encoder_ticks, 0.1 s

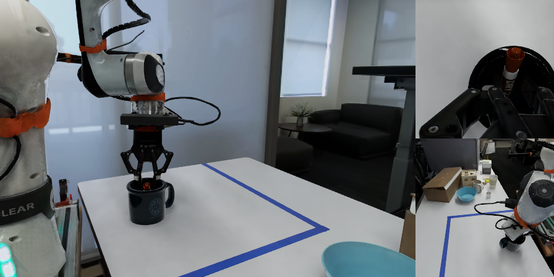R joints 26 7 19 -153 -20 142 -14, 249 226 91, -8 -30 -95, -97 24 1, 32. Camera 117 -469 370, 39 90 -21, 92 -39 3
2341,2131,2268,306,1826,3669,1893,32

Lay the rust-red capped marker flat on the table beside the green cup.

2339,2143,2258,289,1802,3709,1925,33
